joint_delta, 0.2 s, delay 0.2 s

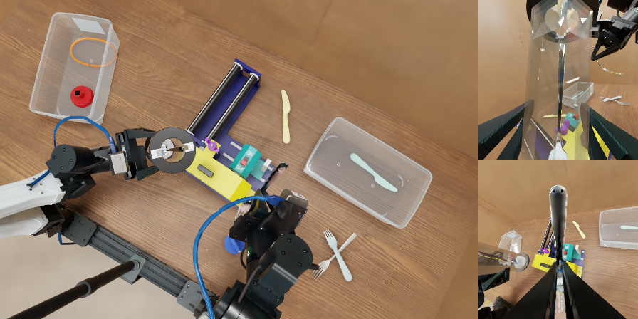R joints -4 64 78 -54 -28 6, 315 -203 342, 70 39 -60, 18 -91 -38, 9. L joints -25 72 25 62 28 12, 307 21 293, 59 -79 18, -74 -61 -27, 65. Camera 271 -180 959, 14 8 -99, 49 -87 0

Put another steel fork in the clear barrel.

R572420511667479597491 L500500500500500500460
